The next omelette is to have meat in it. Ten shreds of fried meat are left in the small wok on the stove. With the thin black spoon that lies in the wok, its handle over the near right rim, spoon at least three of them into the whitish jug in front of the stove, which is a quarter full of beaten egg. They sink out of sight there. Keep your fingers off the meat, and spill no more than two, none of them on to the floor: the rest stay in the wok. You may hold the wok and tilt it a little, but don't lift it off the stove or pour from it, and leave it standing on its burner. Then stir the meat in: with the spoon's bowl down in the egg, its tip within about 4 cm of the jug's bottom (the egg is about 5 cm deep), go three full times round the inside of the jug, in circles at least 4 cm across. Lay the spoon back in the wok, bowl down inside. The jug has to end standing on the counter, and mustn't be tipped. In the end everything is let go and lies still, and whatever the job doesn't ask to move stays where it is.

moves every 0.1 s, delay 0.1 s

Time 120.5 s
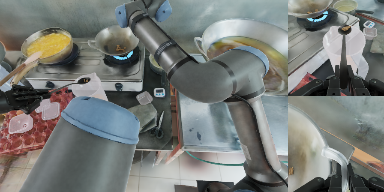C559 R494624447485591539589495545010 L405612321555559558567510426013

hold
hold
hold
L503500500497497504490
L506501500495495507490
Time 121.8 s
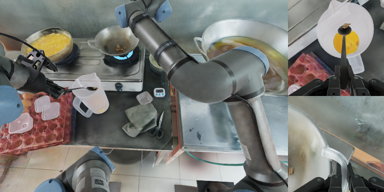C559 R494624447485591539589495545010 L419615327511594531579511439013

L520504523478491516490
L518505522480492514490
L513505518484494510490
L510504515488496507490
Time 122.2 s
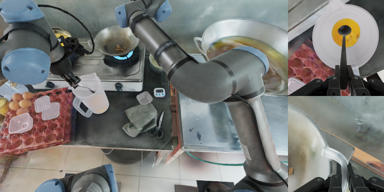C559 R494624447485591539589495545010 L426617335490599504583511445013

L502487504496498502490
L497471497502500499490
L491449491507501496490
L491439491509500494490
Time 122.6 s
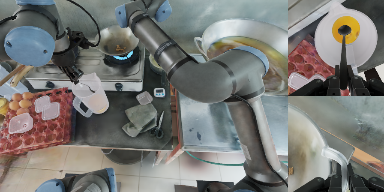C559 R494624447485591539589495545010 L427611336487599499584510446013

L490430494510496491490
L491429498511493489490
L494437511511486486490
L498446520510480483490
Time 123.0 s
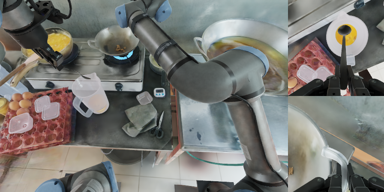C559 R494624447485591539589495545010 L424586335499599512588507452013

L505466531507474482490
L508481535505473483490
L513498540502473484490
L514503542501473483490
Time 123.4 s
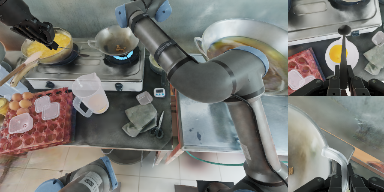C559 R494624447485591539589495545010 L425574346514596523598490482013

L515508544499473482490
L514509544498474481490
L513511545497475480490
L513512545497476479490
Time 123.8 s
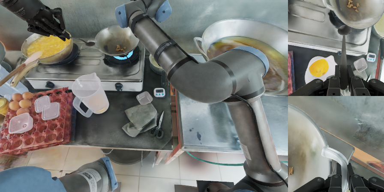C559 R494624447485591539589495545010 L430577361527592529593467516013

L512514544496477478490
L510516543496478477490
L508518542495479476490
L507519542495480475490
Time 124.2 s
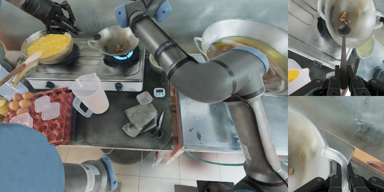C559 R494624447485591539589495545010 L435582378543583535572445543013

L507521540495481475490
L506522539495481474490
L505523535495483475490
L504522533495484476490
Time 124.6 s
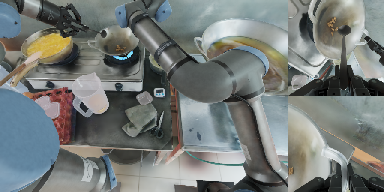C559 R494624447485591539589495545010 L437590392558569543538430560013

L503519526496488481490
L502515521497490485490
L500509511498495492490
L499504504499498496490
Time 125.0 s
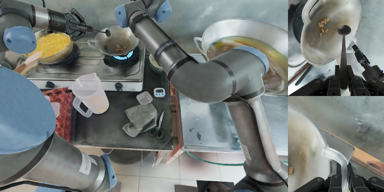C559 R494624447485591539589495545010 L439596402566557549512427567013

hold
hold
hold
hold
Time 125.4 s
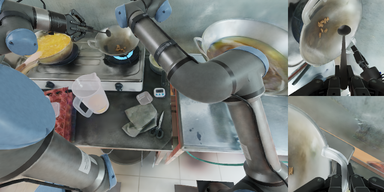C559 R494624447485591539589495545010 L438597402567556550510427568013

L511509499498500496490
L522517497495500492490
L537535494491500487490
L541545493489501484490
L531545495492501488490
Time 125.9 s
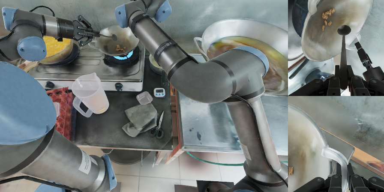C559 R494624447485591539589495545010 L447605401573551546502432573013

L517536498496500493490
L505521499
L503512499
L501503499
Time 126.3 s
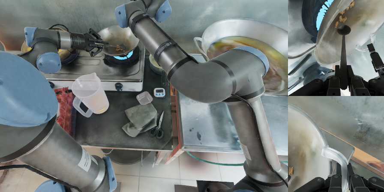C559 R494624447485591539589495545010 L453617400577547543496436577013

L501502500
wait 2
L497502500
L493504501500500501490
L488505502501500504490
